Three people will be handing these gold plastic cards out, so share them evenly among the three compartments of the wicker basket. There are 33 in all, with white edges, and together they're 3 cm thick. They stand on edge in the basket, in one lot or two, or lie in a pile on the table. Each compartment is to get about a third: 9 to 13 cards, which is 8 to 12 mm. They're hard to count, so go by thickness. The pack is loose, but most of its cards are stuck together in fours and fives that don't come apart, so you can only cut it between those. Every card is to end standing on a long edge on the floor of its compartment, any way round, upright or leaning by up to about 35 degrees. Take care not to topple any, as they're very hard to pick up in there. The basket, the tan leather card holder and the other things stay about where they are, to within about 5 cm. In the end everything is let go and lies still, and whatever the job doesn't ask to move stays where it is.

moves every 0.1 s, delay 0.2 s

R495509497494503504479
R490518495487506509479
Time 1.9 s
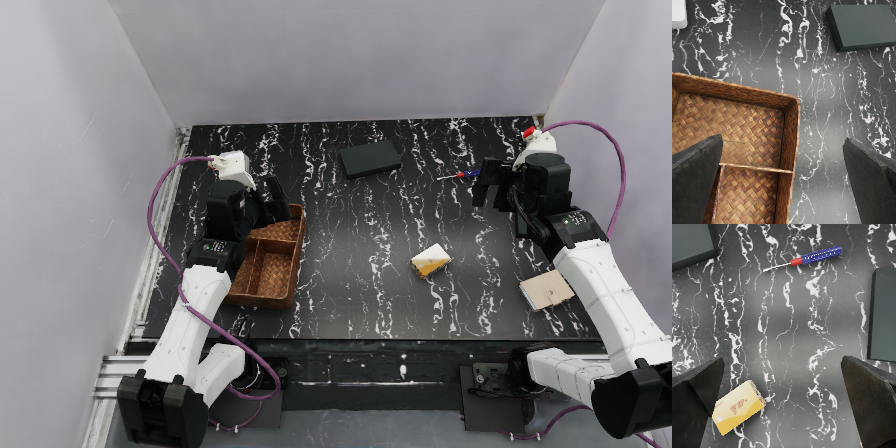C559 R581680379498549587599510496088 L456687378513542590596472499091

R485526492482509513485
R482527491479511515500
R481525490479513515500
R482523489480515515500
R482524489479516514500
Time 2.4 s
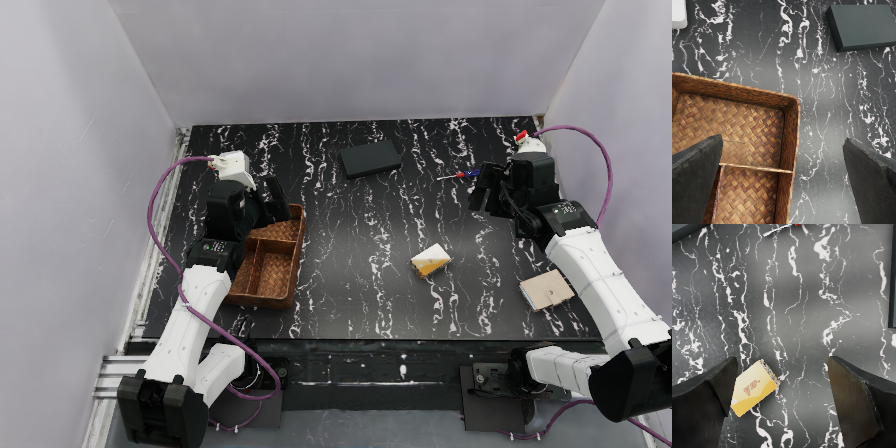C559 R577690376499565576597519485070 L456687378513542590596472499091

R482525488479517513500
R482525488479517512500
R481526488479518512500
R481526487479519511500
R481525488478519511500
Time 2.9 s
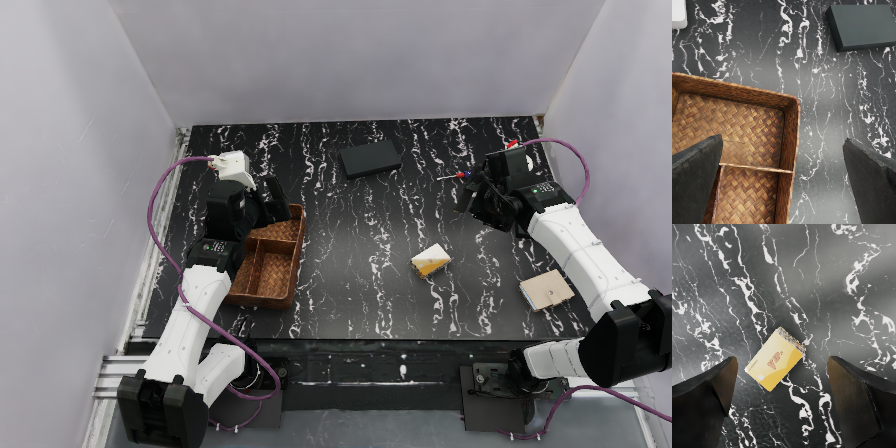C559 R571702373500583556589525462070 L456687378513542590596472499091

R481525488478519510500
R481525488478520509500
R482526487478520507500
R482526486478520506500
R483526486477520505500
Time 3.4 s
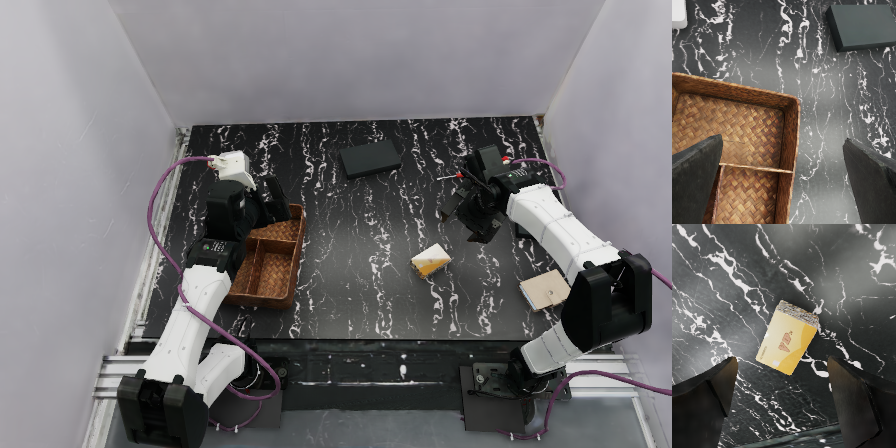C559 R565714370501595530574519435070 L456687378513542590596472499091

R484526486477521504500
R488517488483516503500
R490516489486513502500
R492513490489510501500
R492513491490509500500
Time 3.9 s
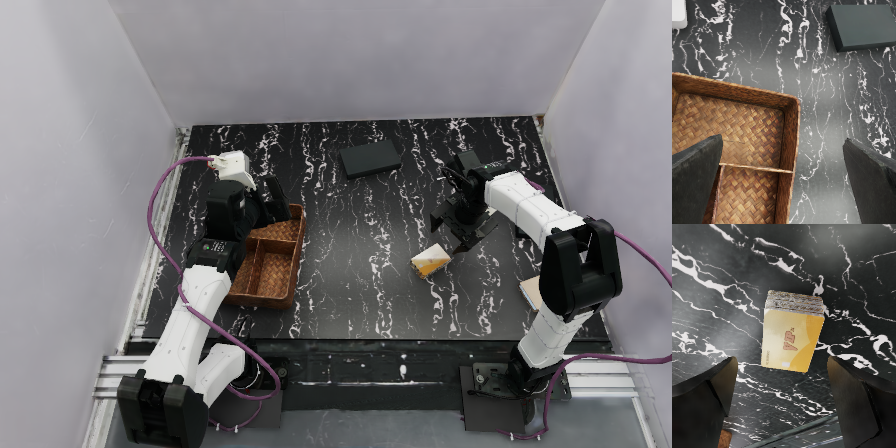C559 R561723368501599511560508420070 L456687378513542590596472499091

R493514492490507500500
R494511492492506500500
R495508493494504500500
R496507494496503500500
R497508494496501500500
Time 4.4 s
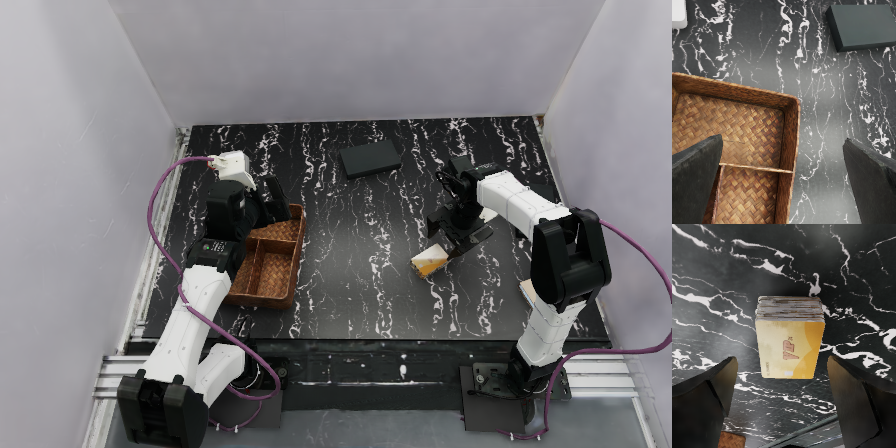C559 R559729367501600503553502415070 L456687378513542590596472499091

R497511493496501499500
R498512492496501499500
R498510492496501499500
R499508492496500499500
R498506493497500499500
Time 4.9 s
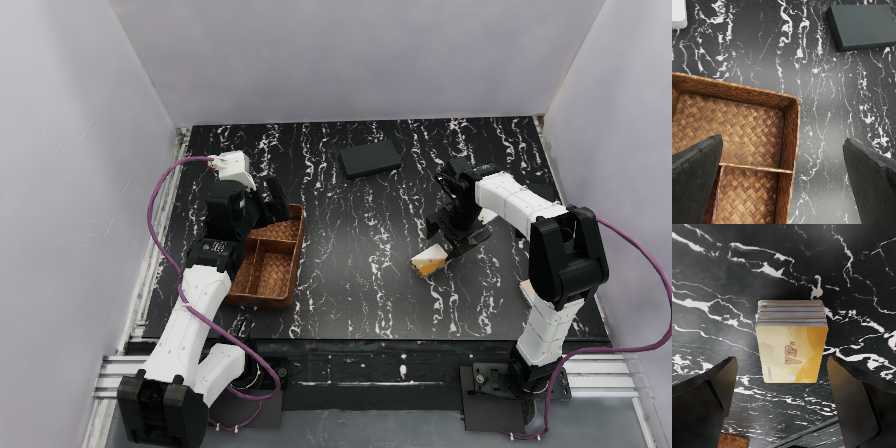C559 R559731367501600502552502415070 L456687378513542590596472499091

R498505492496500499500
R499505491496500499500
R499505491496500499500
R499504492496500499500
R499503494
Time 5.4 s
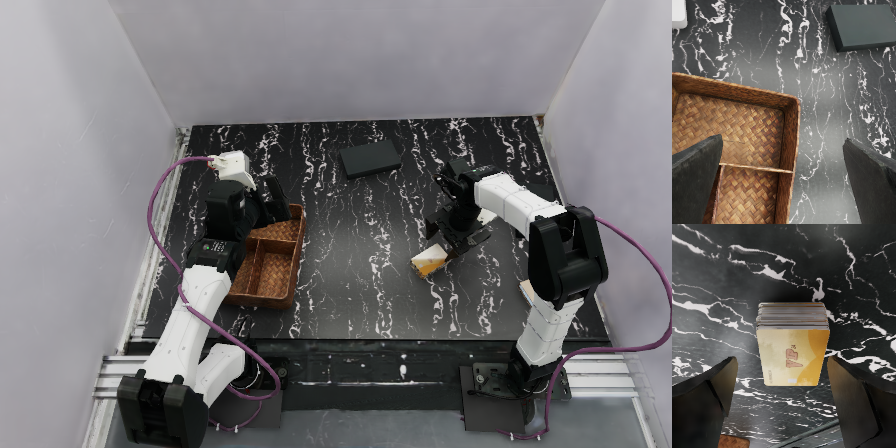C559 R559731367501600502553502415070 L456687378513542590596472499091

R500501495
R501500496
R501499497
R501499497
R501499498
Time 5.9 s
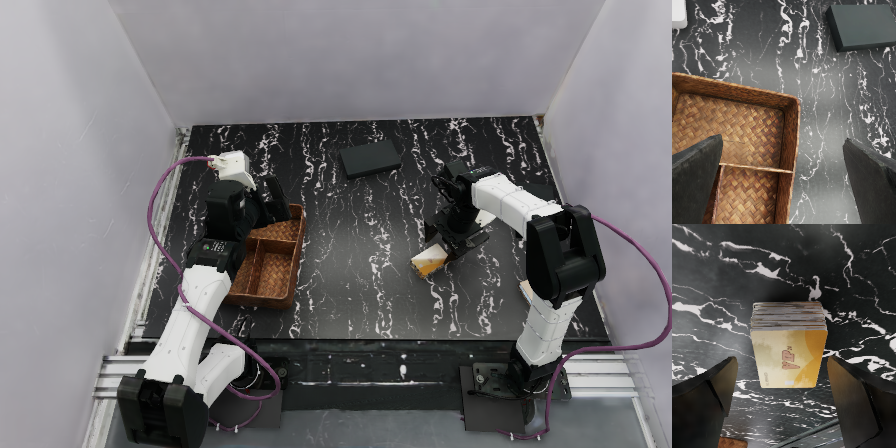C559 R558732366501600500552499415070 L456687378513543590596472499091

hold
hold
hold
hold
R500502500 L513500499495504495460
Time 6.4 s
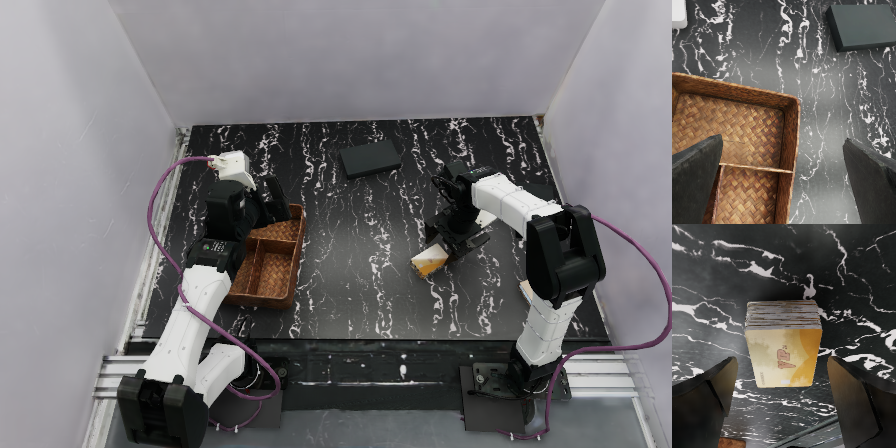C559 R559732365501600499552498415070 L456687378513543590596472499091

R499504500 L527501497490509490460
R499507499 L539502495485513486460
R498508500 L548497494484516482481
R497509502502501501500 L551495491485517480485
R496509503503501501500 L551496489485517479495
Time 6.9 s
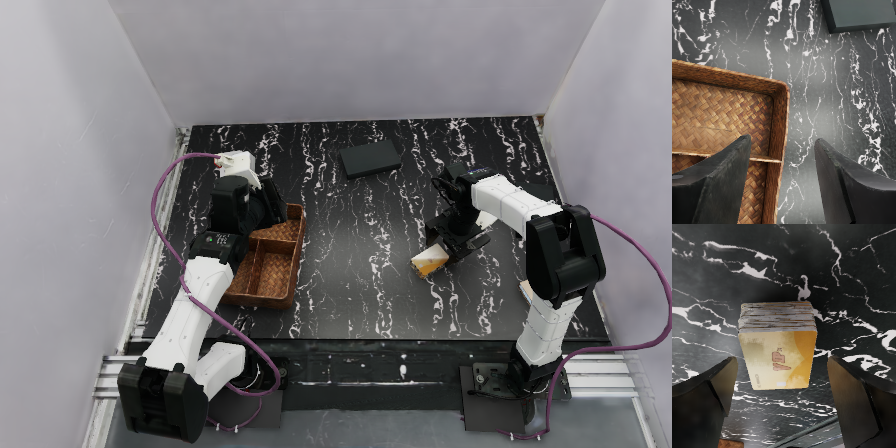C559 R559733364502600497552497415070 L462690377523552582593464496039

R496507505503501501500 L551498487484518479500
R496505506503501501500 L552498487484518478500
R496502507503500501500 L552497487485519477500
R497502507503500501500 L552496486486519476500
R497502506 L552495486488519476500
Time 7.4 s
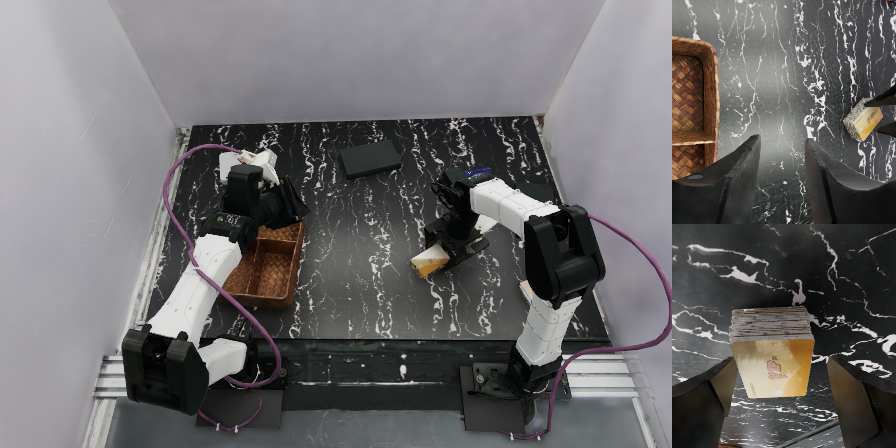C559 R559735363502600498552497414070 L479695373551560562581441491034

R497502506 L552493488489518475500
R498502505 L552493489490518474500
R499502503 L551496489490518473500
L550501487489519473500
L549502485489519473500
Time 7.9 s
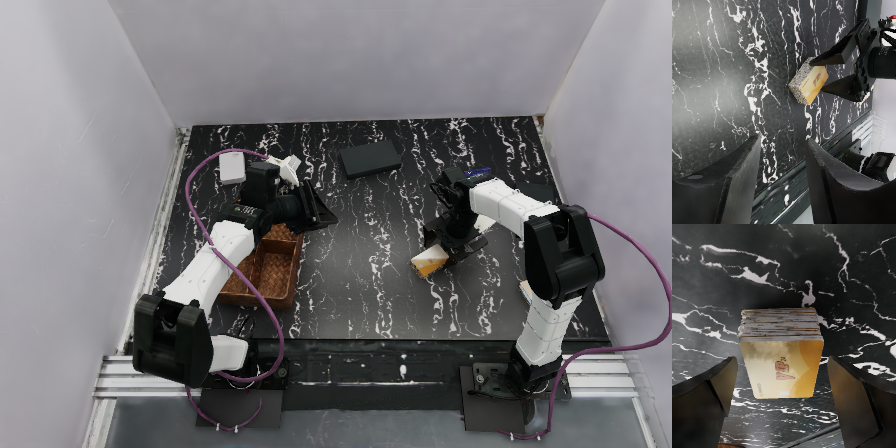C559 R558736365501600500552499414070 L495697370574553541561421491034

L549501485490519473500
L545498486492517473500
L535493489496514478500
L529492491499511483500
L525489494501508487500
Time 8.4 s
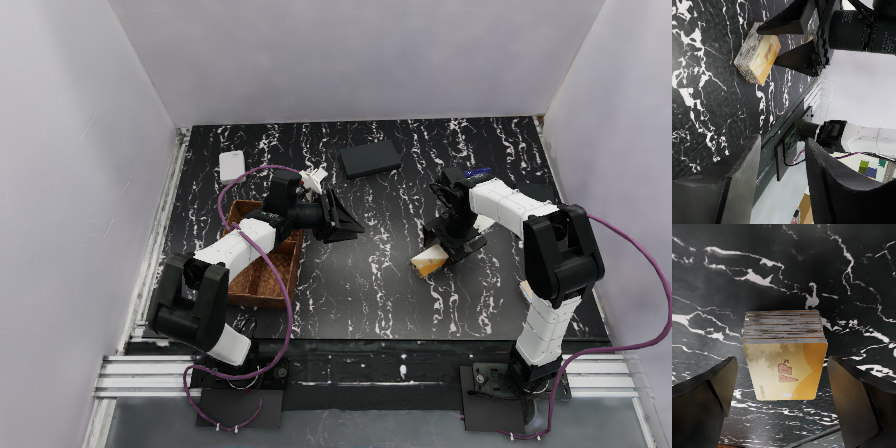C559 R558736365501600500552500414070 L509704366590538523540408497034

L523493493502507490500
L520498492500506492500
L516500493500505494500
L513500494500505495500
L513500494500504495500
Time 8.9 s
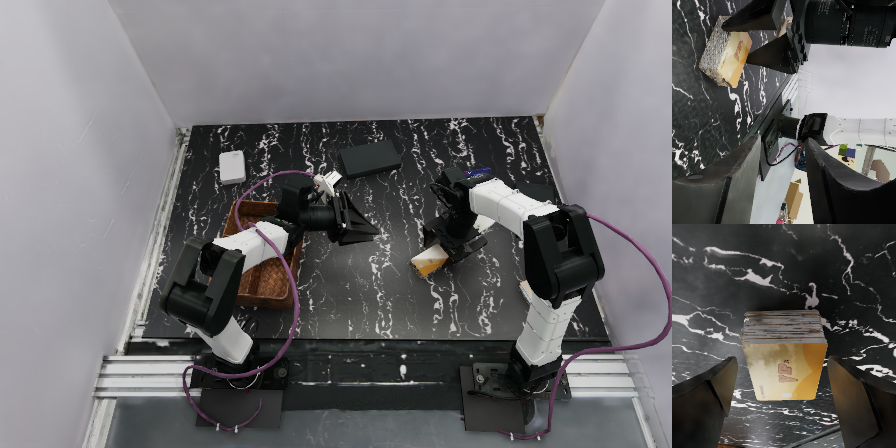C559 R558736365501600500552500414070 L516703365594529519531405495034

L512501493500504495500
L512502493500504496500
L510501494500504497500
L507499495500504497500
L505498496500503498500
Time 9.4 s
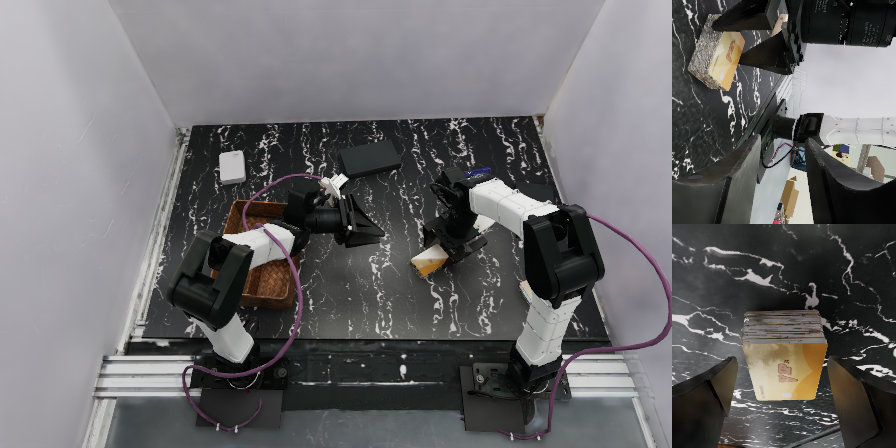C559 R558736365501600500552500414070 L519704365595527517528404495034

L504498496501503498500
L504498496501503498500
L504498496501503498500
L503498496500503498500
L502499496
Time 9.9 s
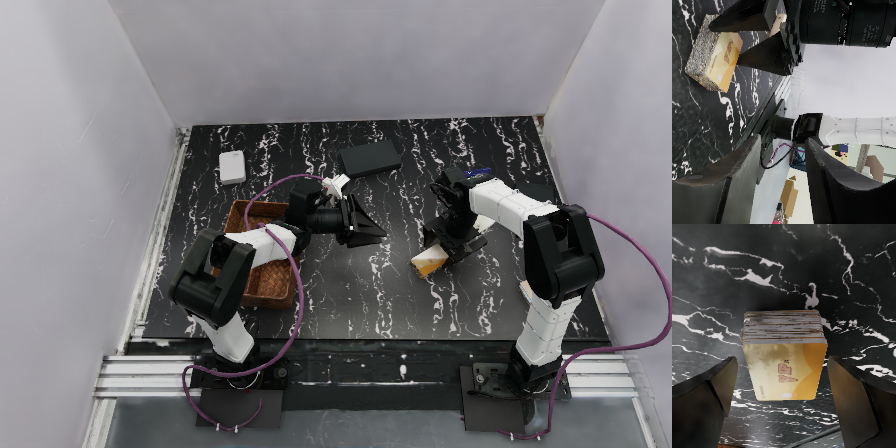C559 R558736365501600500552500414070 L520704365595526517527404495034

L501499497
L500499498
hold
hold
hold
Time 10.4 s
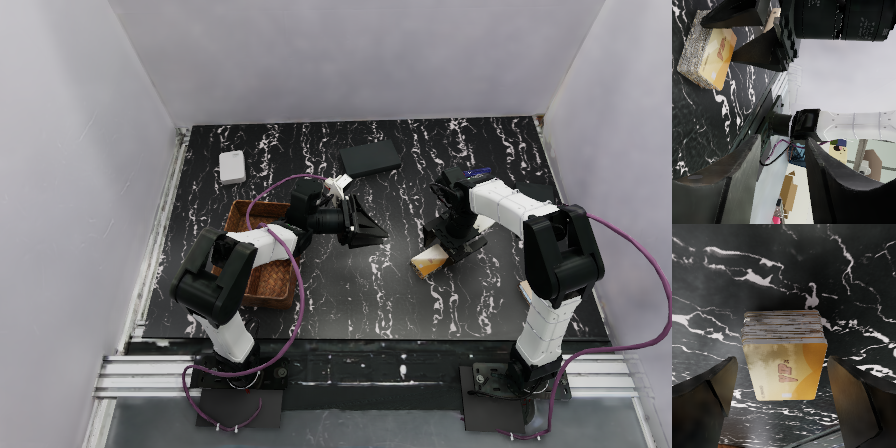C559 R558736365501600500552500414070 L521703364596524515525403494034

hold
R500501499500500500492
R500501499500500500492
R500501499500500500489
R499500501500500500494
hold
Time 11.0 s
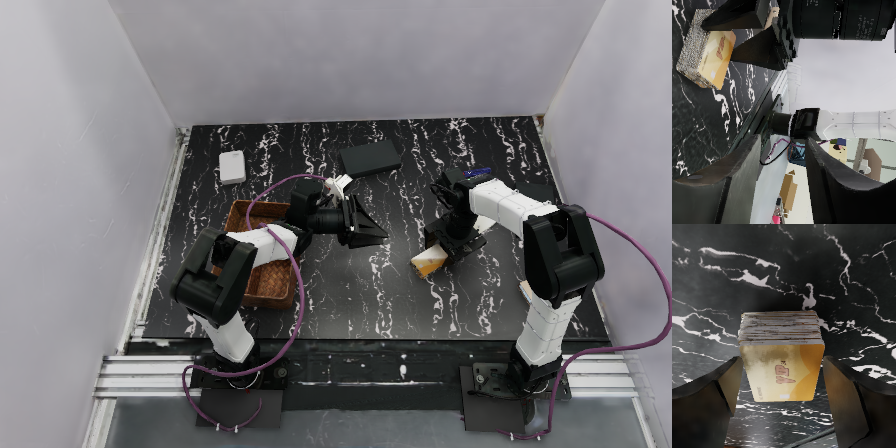C559 R558736364501600499552499414061 L521703364596524514525403494034

hold
hold
hold
R499500502501500500483
R499500502501500500483
R500500502501500500487
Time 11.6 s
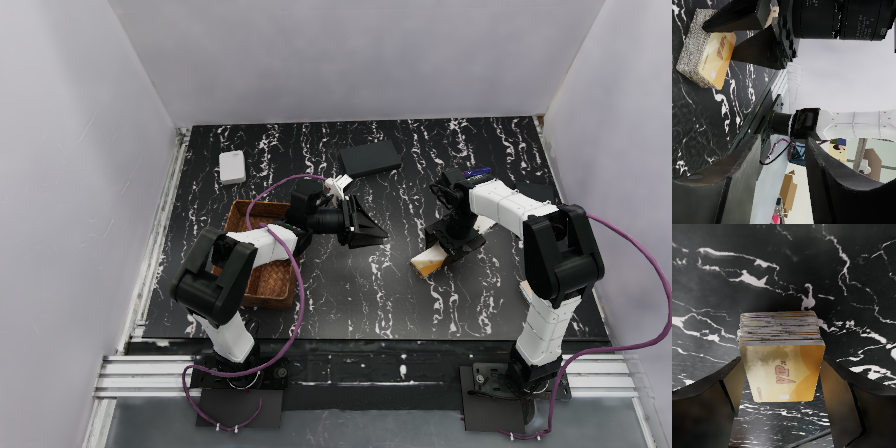C559 R558736364501600499552499414054 L521704364596524514525403494034

R499500502501500500487
R499500502501500500487
R500500502
R500499502
R500496502
R499493501
R500490501
R500487502
R500487501
R500489500
R501491499
R501492498
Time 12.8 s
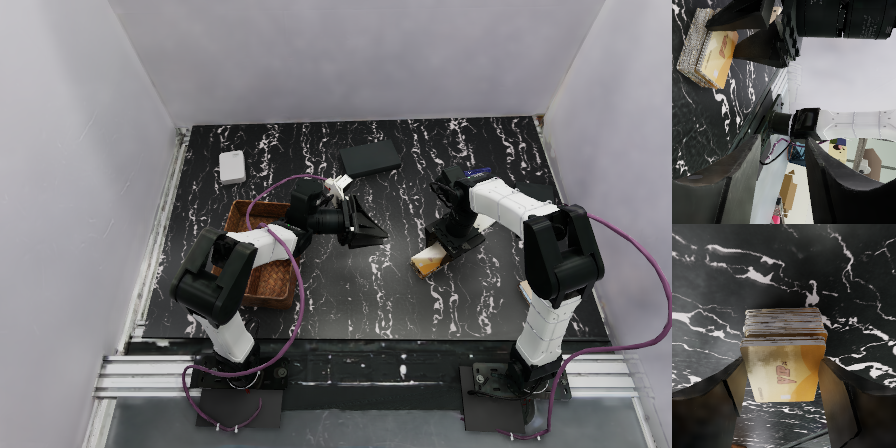C559 R558735365501600500552499414054 L521704364596524514525403494034

R500492499
R500492499
R500492500
R500493501
R500494501
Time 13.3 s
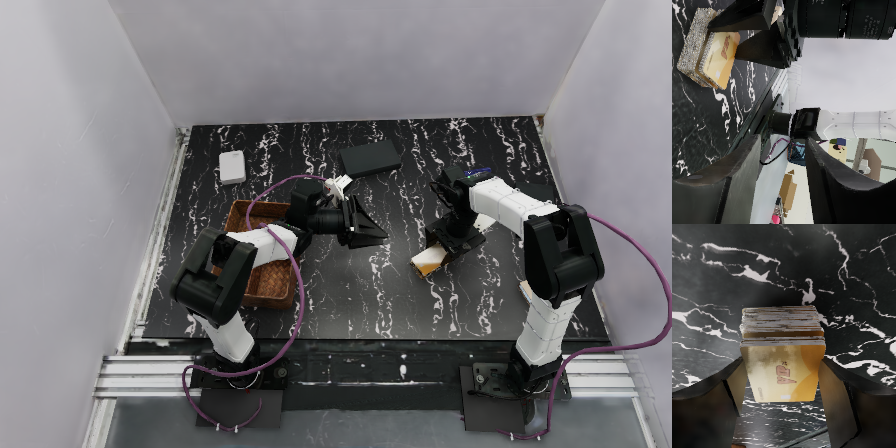C559 R558735364501600499552498414054 L520704364596524514525403495034

R500495501
R500496501
R500498501
hold
hold
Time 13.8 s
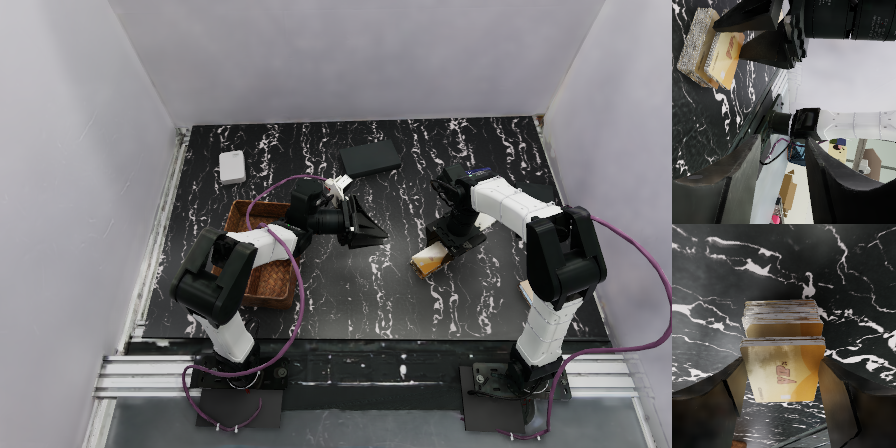C559 R558733365501600500552500414054 L520704364596524514525403495034

hold
R500504500
R500507500
R500510500
R500513500
R501513500500500500514
R501513499499500500511
R502513498498500499509
R502512497
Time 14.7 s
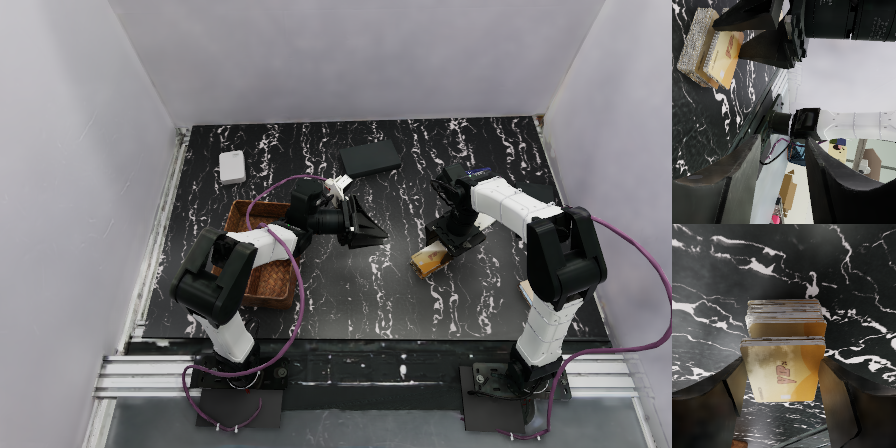C559 R558733365501600501552501414065 L520704364596524514525403495034

R502512497
R502512498
R502513497
R502512497
R501509498
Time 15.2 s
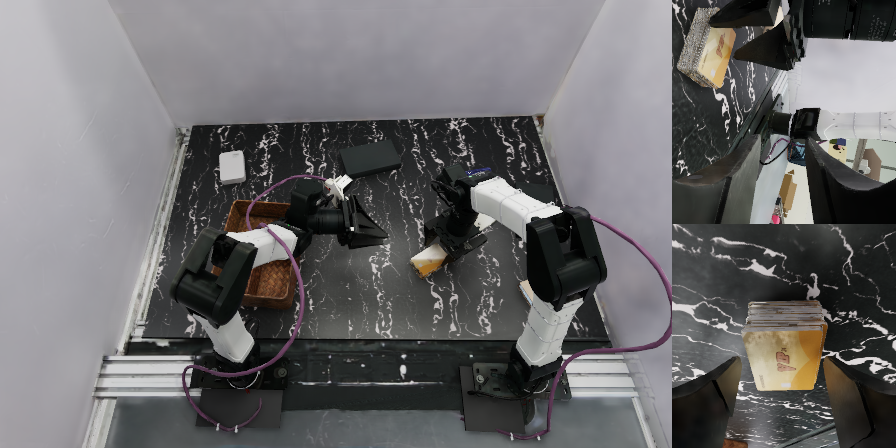C559 R558734365501600501552500414064 L520704364596524514525403495034

R501505500
R500501501501500500493
R501500500501500500493
R501500500500500500495
hold
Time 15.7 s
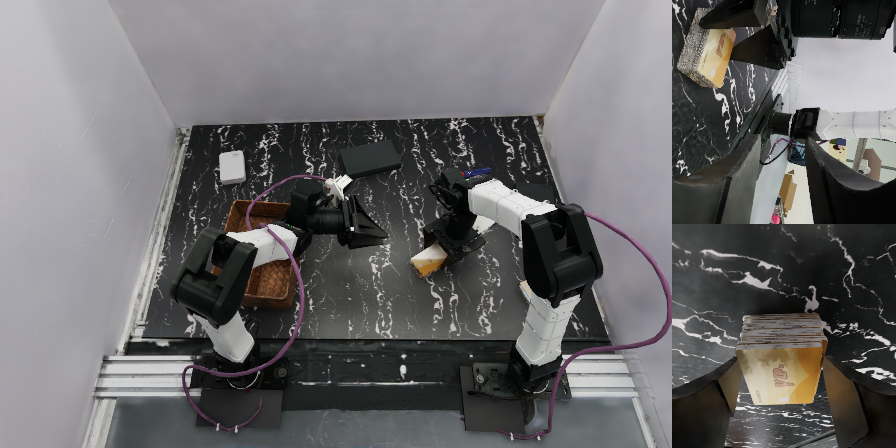C559 R558737365501600499552499414057 L520704364596524514525403495034

hold
hold
R500498500500500500483
R500498500500500500483
R500498500500500500487
R500498500500500500487
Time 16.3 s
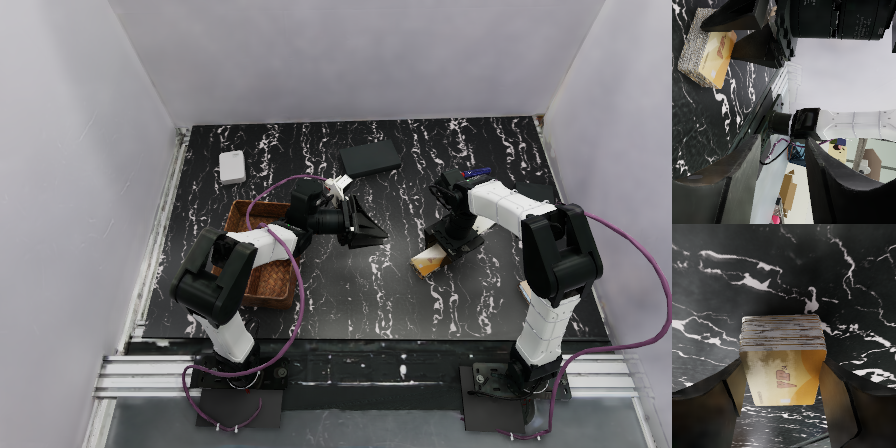C559 R558737365501600499552499414054 L520704364596524514525403495034

R500499500500500500487
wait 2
R500495500
R500492500
R500489500
R500486501
R499487502
R499489503
R499491502
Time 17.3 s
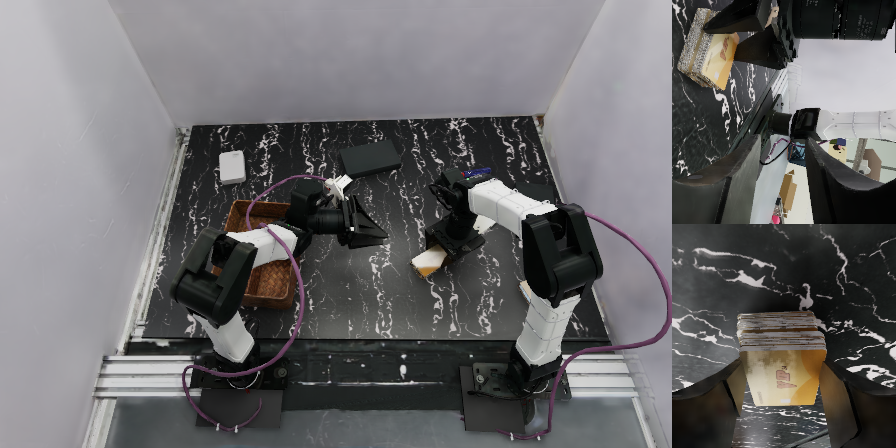C559 R558736364502600498552497414054 L520704364596524514525403495034

R499491503
R499491504
R499491504
R499492504
R499493502
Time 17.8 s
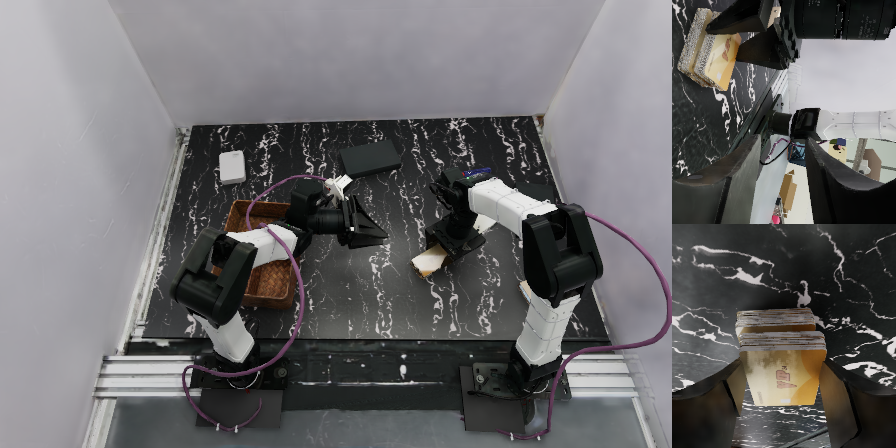C559 R558736364502600498552497414054 L520704364596524514525403495034

R500494501
R500497501
hold
hold
hold
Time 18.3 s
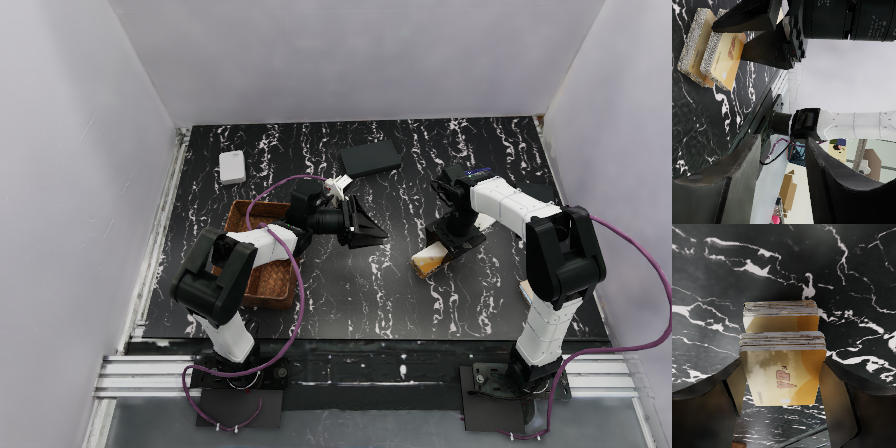C559 R558734365501600500552499414054 L520704364596524514525403495034

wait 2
R500504500
R500507500
R499510500
R499513500
R500513500
R501513499499500500514
R501513497499500500511
R501513496498500499509
R501513495
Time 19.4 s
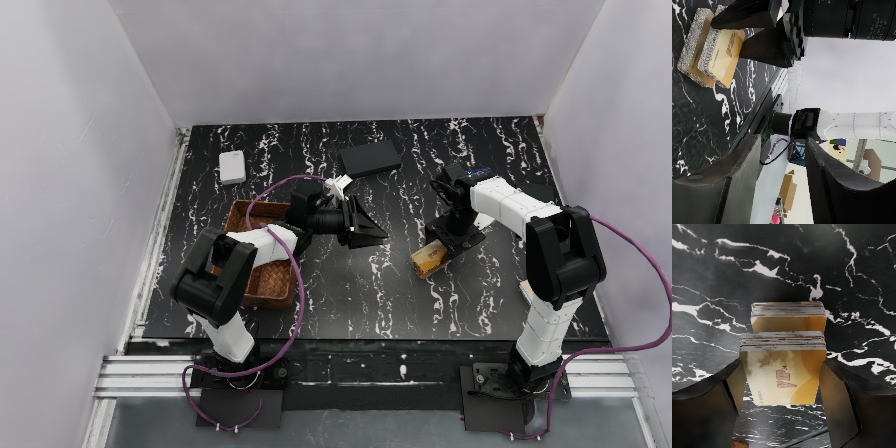C559 R557734366501600501552501414065 L520704364596524514525403495034

R501512495
R502511496
R501509497
R501507498
R500504499
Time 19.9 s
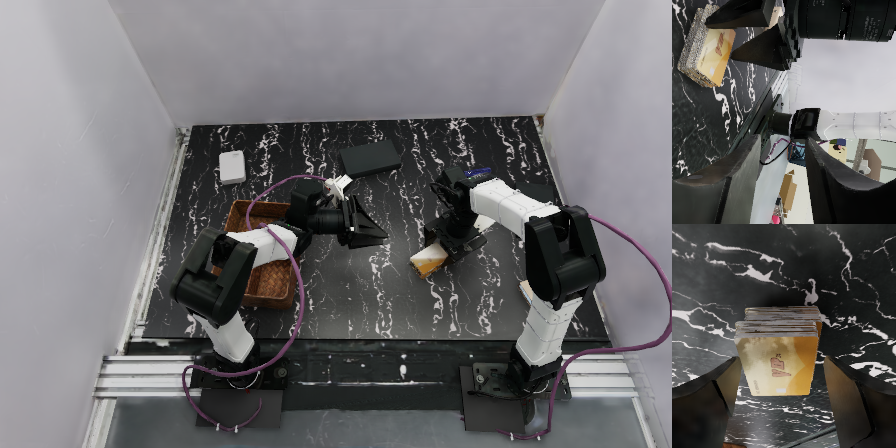C559 R558736365501600500552499414064 L520704364596524514525403495034

R500502499
hold
hold
hold
R500499500500500500494
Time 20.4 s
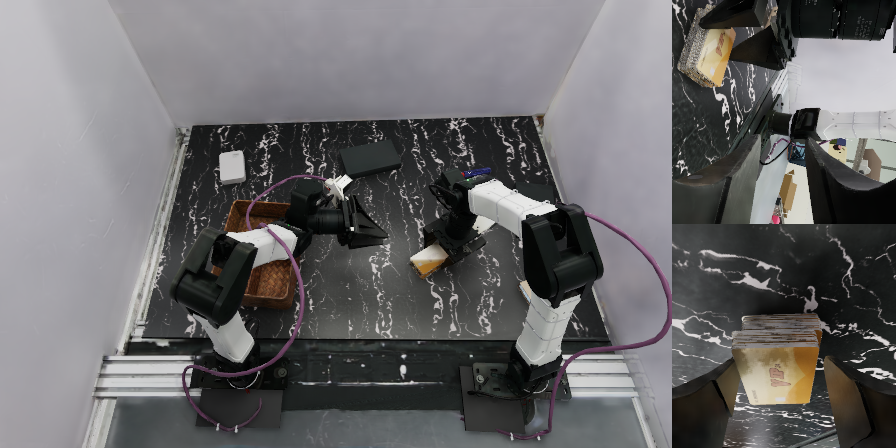C559 R558737365501600500552499414063 L520704364596524514525403495034

R500499500500500500494
R500499500500500500495
hold
hold
hold
R500499500500500500482
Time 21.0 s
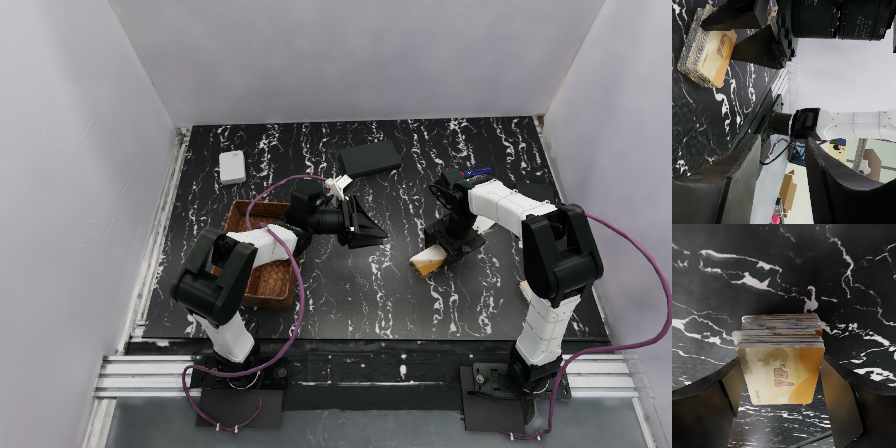C559 R558737365501600500552499414058 L520704364596524514525403495034

R500499500500500500482
R500499500500500500486
R500499500500500500486
R500499500500500500486
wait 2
R500495500
R500492500
R500488500
R500485501
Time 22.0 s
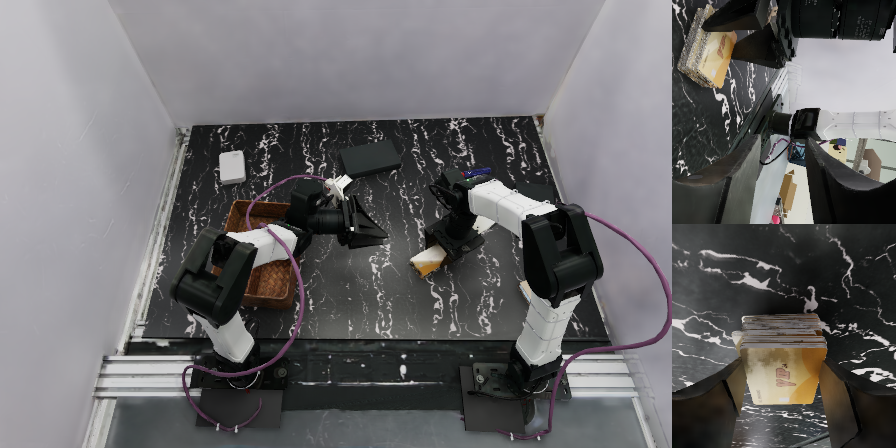C559 R558737364502600499552498414054 L520704364596524514525403495034

R496475503502494503490
R493465503503489505490
R487459503505482507490
R482456501505477510490
R476457498505474511490
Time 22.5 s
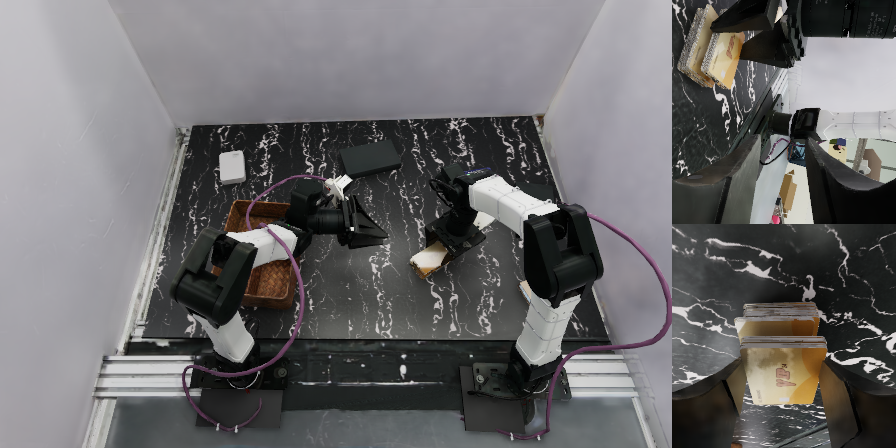C559 R558732366501600499556499417054 L520704364596524514525403495034

R472460496505472512490
R469463495505472512490
R467465496506472512490
R465466498507472512490
R464468499507472512490
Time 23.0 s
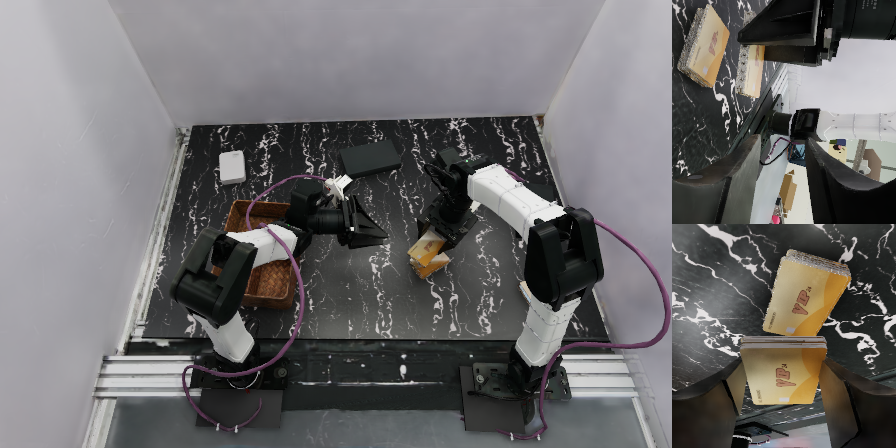C559 R550721367493600504577508437054 L520704364596524514525403495034

R469474499506476511490
R475482499504481509490
R481490499502486507490
R484493500502488506490
R483494501502489506490
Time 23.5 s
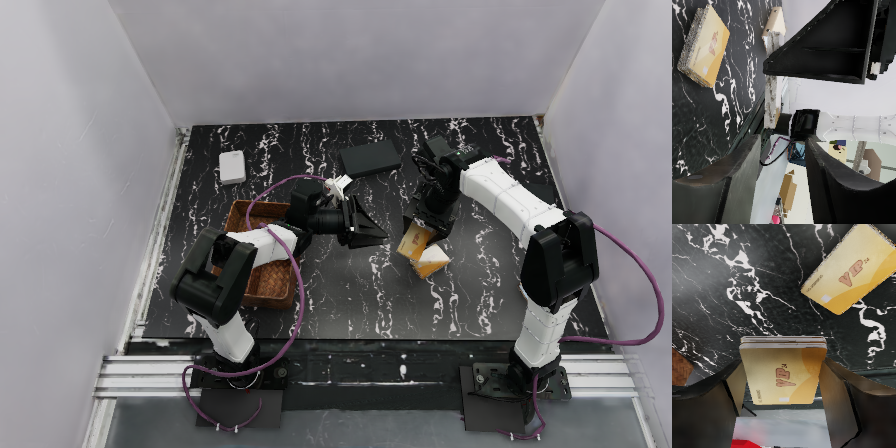C559 R541713367483598508589518459054 L520704364596524514525403495034

R482493501502490506490
R483493502502490506490
R485494501501492506490
R489495501501494505490
R491496500500496505490
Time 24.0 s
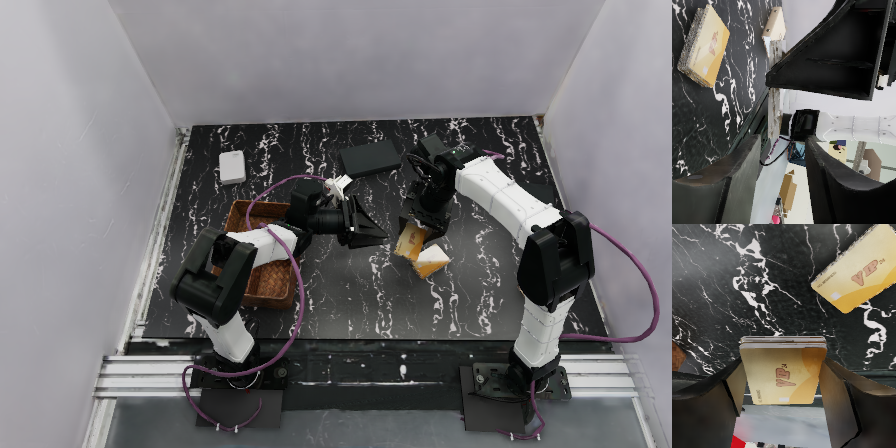C559 R539712367481598508592520467054 L520704364596524514525403495034

R491496500500497505490
R491496500500497505490
R491496501500497504490
R493497501501498503490
R495499501
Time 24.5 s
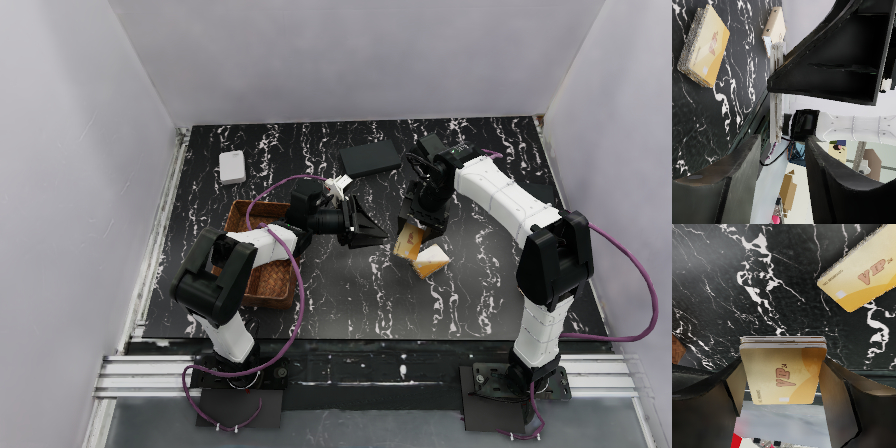C559 R537711367478597508592523469054 L520704364596524514525403495034

hold
hold
hold
hold
hold
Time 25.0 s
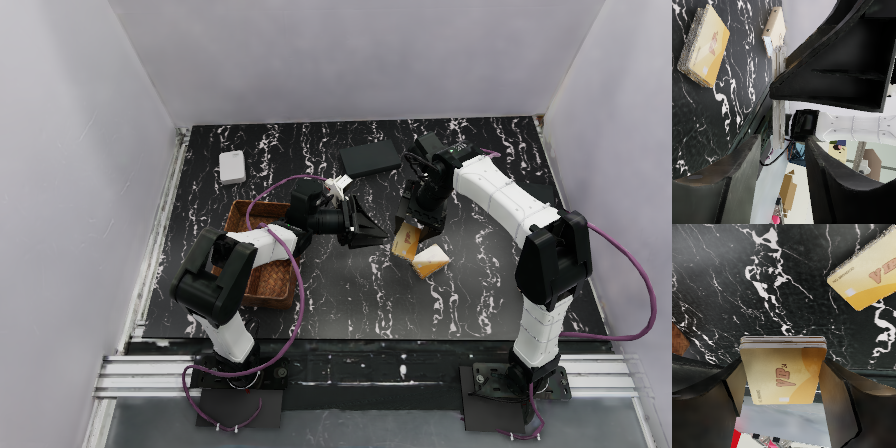C559 R536710367477597507592524470054 L520704364596524514525403495034

hold
hold
R502501499
R502501499
R502500499
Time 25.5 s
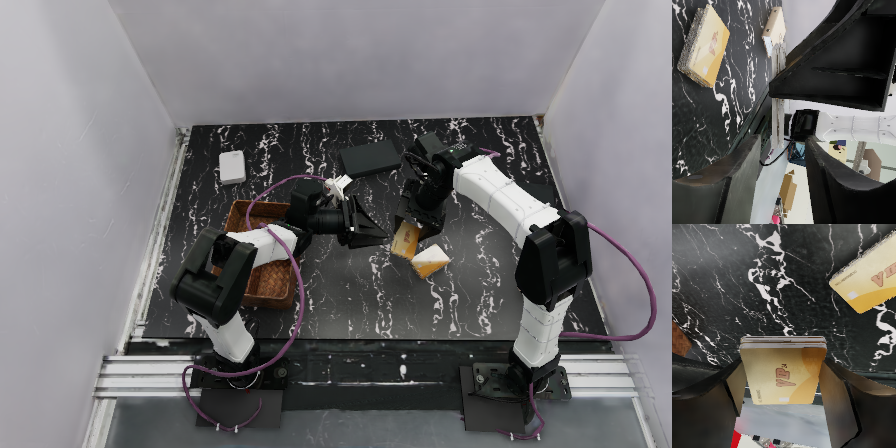C559 R536710367476597508592525470054 L520704364596524514525403495034

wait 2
L504503498
L507505497
L509507495501500500500
L512509493
L515509493
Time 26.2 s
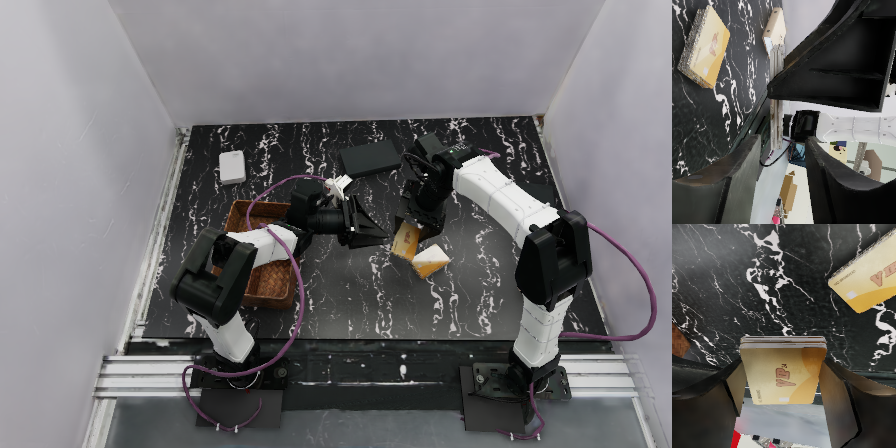C559 R536711367477597508592525470054 L522704363596524515526404493034

L516509495
L516509497
L512511499
L510512500
L510511500
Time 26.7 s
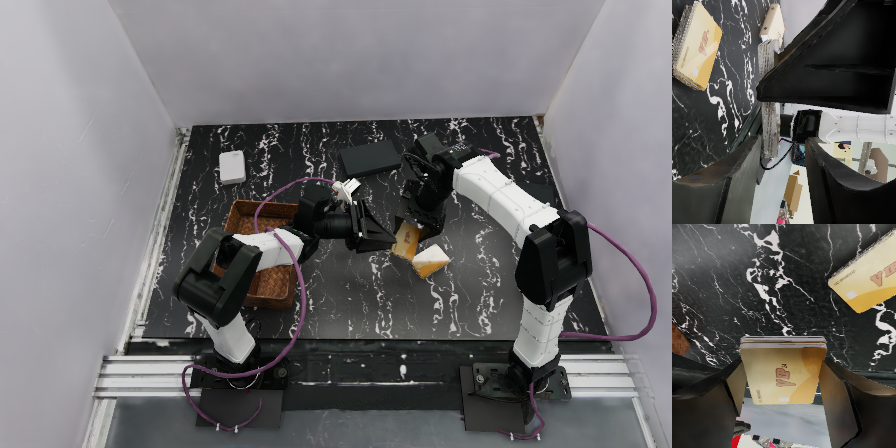C559 R536711367477597508592525470054 L526705361596524514525404491034

L511511499
L513511498
L512510498
L509509499
L507507501
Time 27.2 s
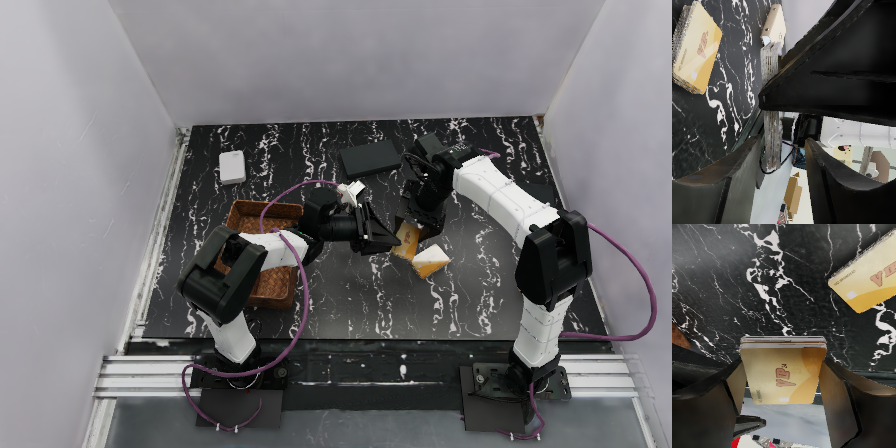C559 R536711367477597508592525470054 L528706360596524514526404492034

L505507502
L504507501
L504507501
L504507501
L504507500
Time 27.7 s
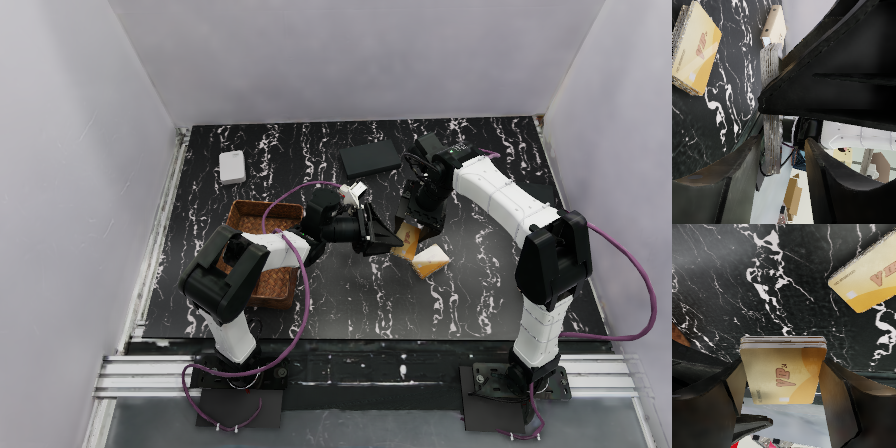C559 R536711367477597508592524470054 L529706360596524515526404492034

L503504500
hold
L501498501
hold
hold
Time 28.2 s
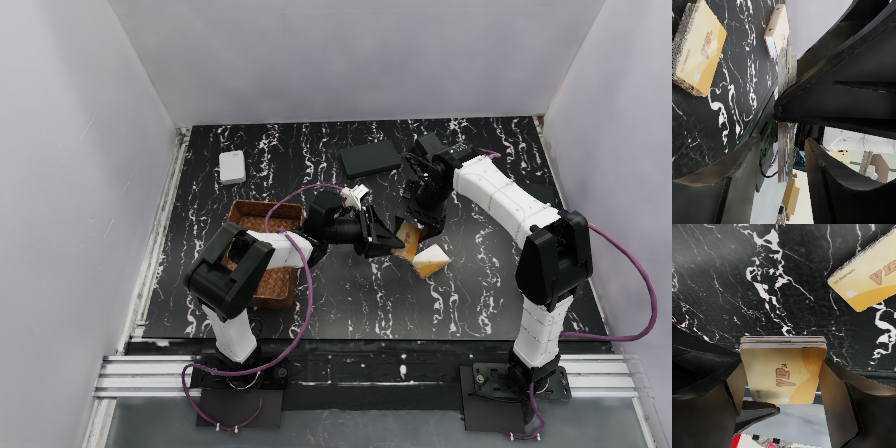C559 R536711367477597508592525470054 L530708360596525515526404494034

hold
L500499500501500500484
L500498500501500500484
L500498500501500500470
L500499500501500500481
